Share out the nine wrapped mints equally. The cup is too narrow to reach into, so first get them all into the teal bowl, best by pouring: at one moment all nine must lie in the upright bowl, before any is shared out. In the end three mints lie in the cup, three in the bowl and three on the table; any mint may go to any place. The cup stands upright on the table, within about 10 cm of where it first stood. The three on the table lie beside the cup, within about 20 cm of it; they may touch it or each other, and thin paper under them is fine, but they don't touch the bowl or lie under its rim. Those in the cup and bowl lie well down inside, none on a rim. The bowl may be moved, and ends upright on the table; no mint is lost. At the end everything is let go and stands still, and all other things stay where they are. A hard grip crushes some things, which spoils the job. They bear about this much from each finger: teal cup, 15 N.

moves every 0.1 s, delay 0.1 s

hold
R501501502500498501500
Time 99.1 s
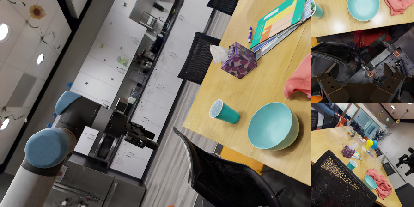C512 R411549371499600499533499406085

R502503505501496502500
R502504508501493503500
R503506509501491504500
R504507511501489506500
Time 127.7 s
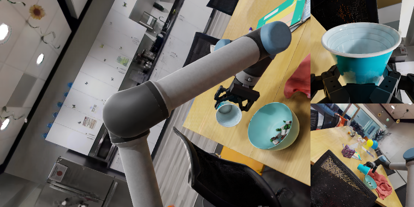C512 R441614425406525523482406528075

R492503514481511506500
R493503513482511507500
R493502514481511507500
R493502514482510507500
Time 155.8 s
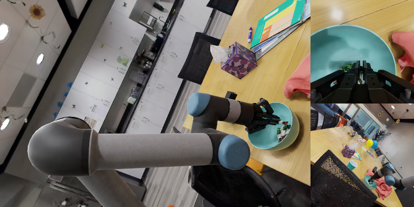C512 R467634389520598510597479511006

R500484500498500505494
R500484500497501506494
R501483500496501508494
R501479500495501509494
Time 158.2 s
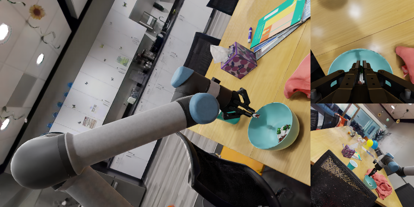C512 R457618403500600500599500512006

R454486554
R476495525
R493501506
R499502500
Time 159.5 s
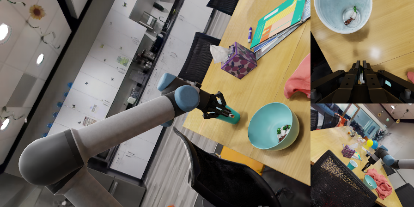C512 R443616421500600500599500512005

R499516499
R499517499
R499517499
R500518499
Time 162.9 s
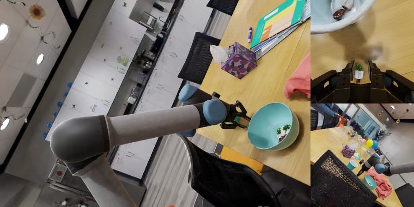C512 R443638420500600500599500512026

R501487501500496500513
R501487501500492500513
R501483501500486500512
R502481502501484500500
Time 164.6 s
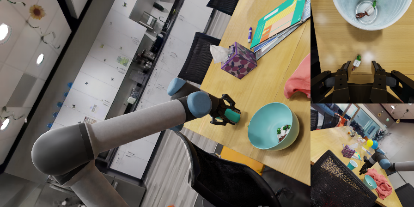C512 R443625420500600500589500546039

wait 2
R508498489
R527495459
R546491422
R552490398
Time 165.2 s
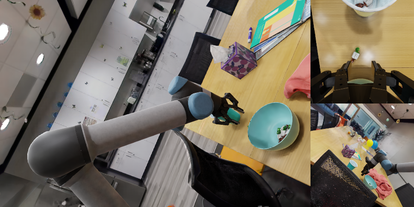C512 R449624412500600500589500547039

R542491400
R525495428
R510498465
R502500490
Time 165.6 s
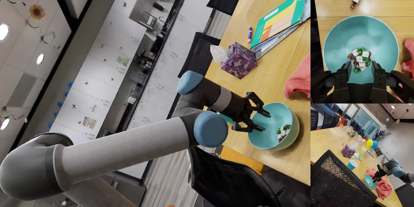C512 R463621381500600500589500546039

hold
hold
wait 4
R499502500498505500482
R498503500497510500482
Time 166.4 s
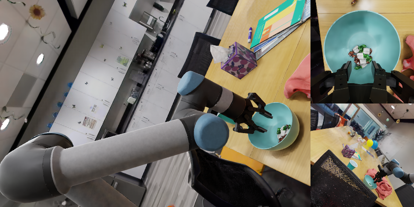C512 R463621380500600500589500546038

R497505500495517499484
R497506500495520499500
R497507500494522500500
R497506500495521500500
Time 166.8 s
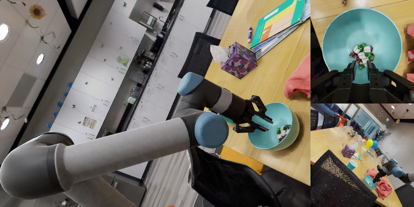C512 R462623380500600495596501526021

R496506500494521500500
R496506501494521499500
R496507501494521500500
R496507501495521500500
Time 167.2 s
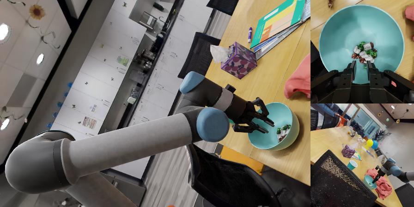C512 R461625379498599488600501499021

R496507500495521500500
R496506501494522500500
R496506501494521500500
R496506501494521500500
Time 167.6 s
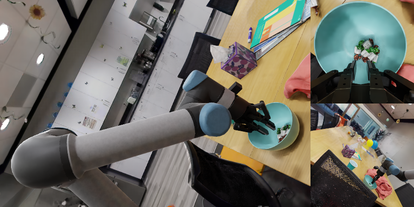C512 R460627379495598482596500472021

R496507500494521499500
R496507501494521500500
R495507501494521500500
R495506501494521500500
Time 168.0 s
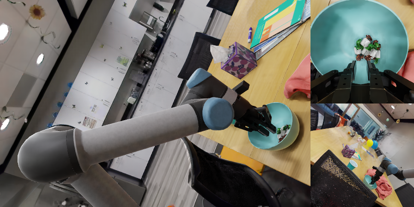C512 R458629379490597477585497448021

R495507501494522499500
R496507501494521500500
R496507501495521500500
R496506501495520500500
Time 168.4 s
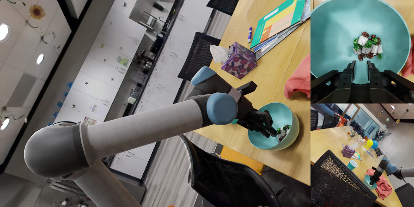C512 R457631379484595474568491427021

R496510500496515500500
R496514498497510500500
R497512498499504500500
R498509498
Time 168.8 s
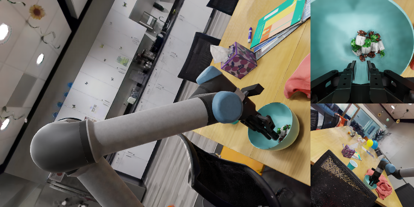C512 R455634379480594473554488417021

R498507498
R498509498
R498509498
R498509498
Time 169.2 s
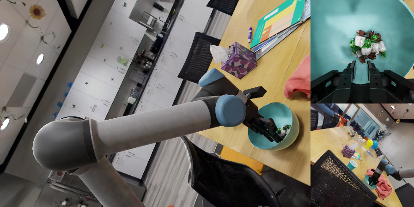C512 R455636378480594473553488416021

R497509497
R497509497
R497509497
R498507498
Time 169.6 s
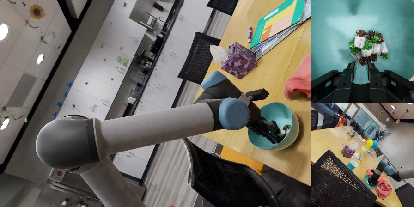C512 R454639377480594473553488416021

R499504499
R499502499
hold
R500502499500500500479
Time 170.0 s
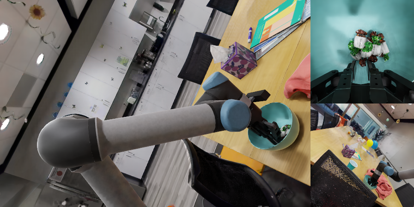C512 R454640377480594473553488416021

R500501500500500500479
R500501500500500500480
R499501500499500501488
R500501500500500500488
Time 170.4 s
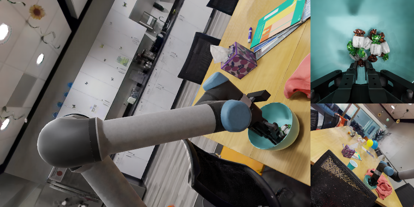C512 R454640377479594473553488416012

R500500500500500500488
hold
hold
hold
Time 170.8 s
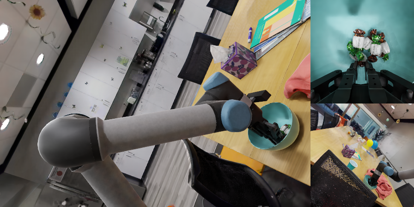C512 R454640377479594473553488416012

hold
R501494502
R502489503
R503484505
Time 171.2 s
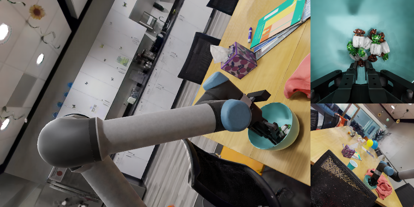C512 R454640377479594473553488416012

R504483505501500499490
R504485505
R503485504504500497490
R503484504506500496490
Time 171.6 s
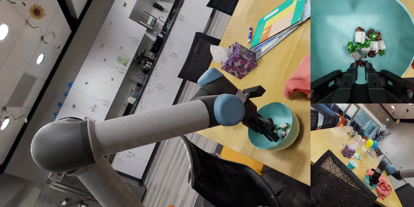C512 R455635378480594474553488416012

R502482504508499494490
R503482503507499494490
R502484503507499494490
R503483502507500494490
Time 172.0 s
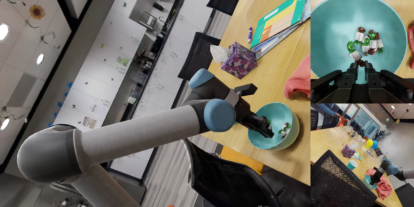C512 R456629379486597482553492416012

R502483502508500494490
R502482502509500493490
R502483502509499493490
R502483502508499493490
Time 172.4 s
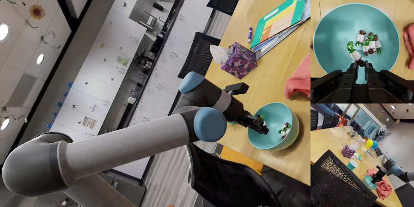C512 R456623380493599492553496415012

R502483502508499494490
R501489501505500496490
R501495500503500498490
hold
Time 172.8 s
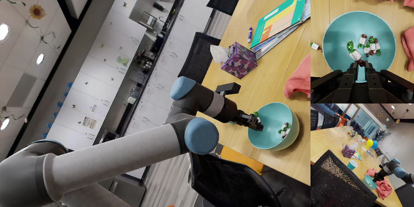C512 R457619381500600500554500416012

hold
hold
hold
R494499510
R476499534
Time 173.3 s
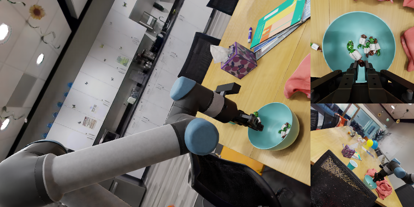C512 R457618381500600500553500415012

R452499561
R433500575
R430500569
R446501547
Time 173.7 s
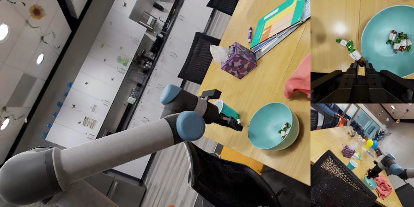C512 R439618401500600500553500415012

R473501522
R493501506
hold
hold
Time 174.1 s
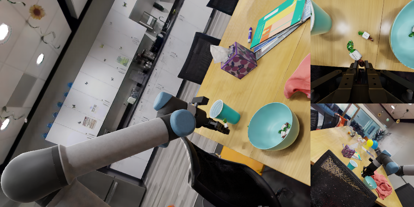C512 R429618409500600500553500415012

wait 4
R500506500
R500512500
R500517500
R499517499
R499512499
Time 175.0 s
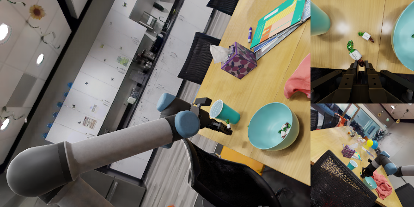C512 R429622410500600500553500416012

R499512499
R500514500
R499517499
R499517499
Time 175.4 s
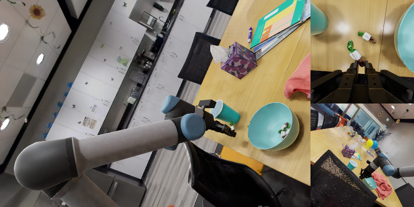C512 R429627410500600500553500416012

R499517499
R499517499
R499511499
R499511499
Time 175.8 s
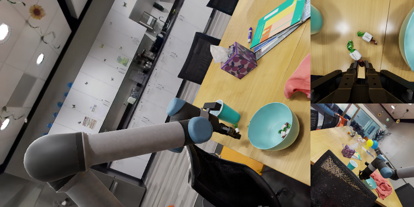C512 R429633410500600500553500416012

R499513499
R499516499
R499512499
R500509499
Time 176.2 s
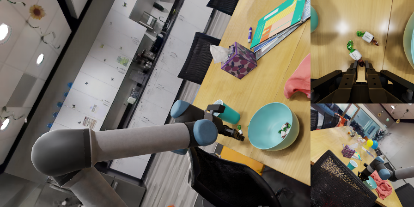C512 R429637410500600500553500416012

R499507499
R499507499
R499505499
R500503499
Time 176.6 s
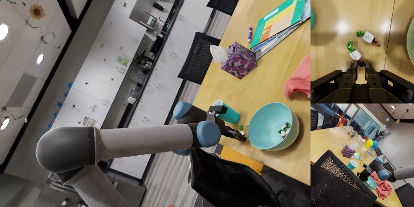C512 R429640410500600500553500416012

R500501499500500500514
R500500499500500500514
R500500499500500500514
R500500500500500500506
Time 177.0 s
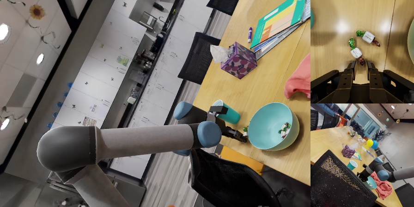C512 R429640409500600500554500416023

hold
hold
hold
hold
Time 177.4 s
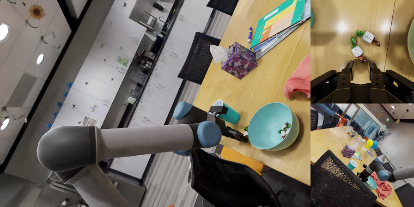C512 R428640409500600500554500416026

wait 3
R500494500
R500488500
R500483500
R501487500
R501490500500505500513
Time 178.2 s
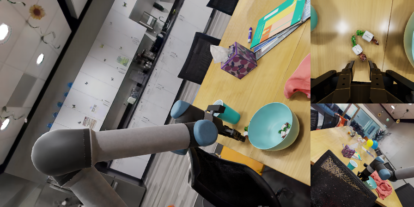C512 R428637409500600500554500416026

R501492501500510500513
R501490501500516500512
R501488501500518500500
R500487501500520500500
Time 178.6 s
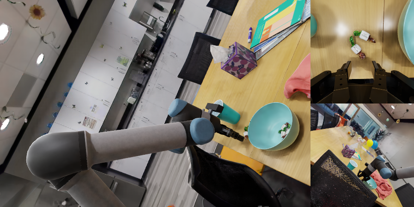C512 R428634409500600500542500409039

R501487501500521500500
R501488501500521499500
R501487501500521499500
R500487501500520500500
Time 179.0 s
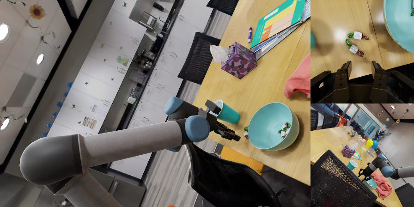C512 R429630409500600500516500401039

R500487501500519500500
R500490501500515500500
R501492501501512500500
R500495501501506500500
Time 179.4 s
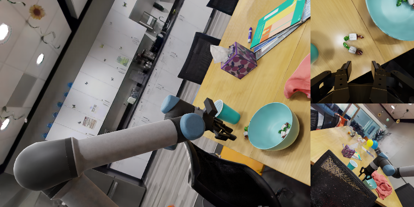C512 R428626409500600499494499400039

R500497501
hold
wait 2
R509498494500504500500
R532495479500512500500
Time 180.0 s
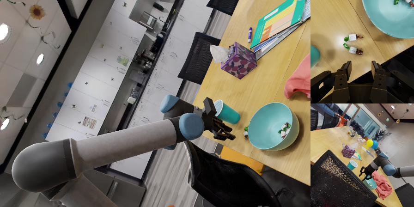C512 R429625409500600500490500400039

R559492459500521500500
R573491443500526500500
R567491440500526500500
R546493455500519500500
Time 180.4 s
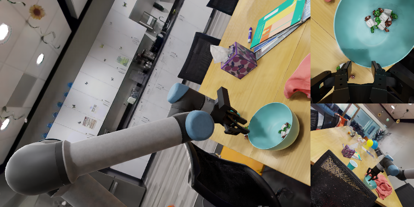C512 R449622395500600500466500406039

R521497478500509500500
R505500494
hold
hold
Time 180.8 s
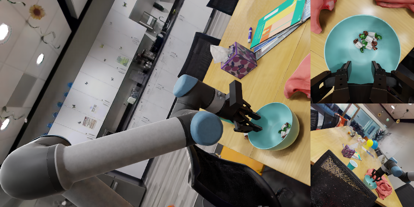C512 R458621387500600500455500411039

hold
R500506499500498500476
R501512500500495500476
R501517500499493500478
R501515500499493500492
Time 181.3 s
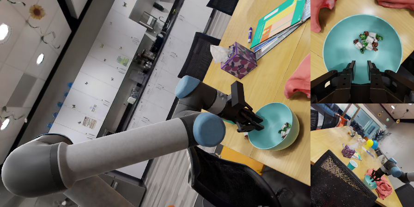C512 R458624387500600500458500409019

R500515500500493500500
R500516500500493500500
R500518500500492501500
R500518500500492501500
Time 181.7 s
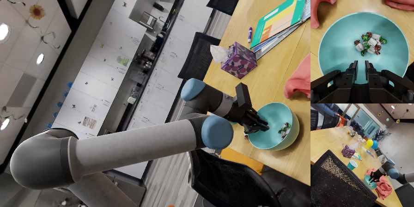C512 R458629387500600500466500406015

R500515501500493501500
R500514501500496500500
R500515500
R500514500
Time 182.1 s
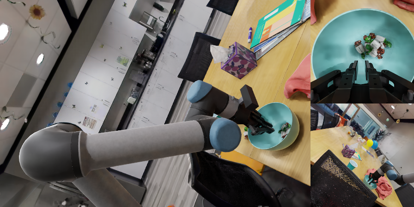C512 R458634387500600500473500404015

R500511500
R500509500
R500509500
R499509500
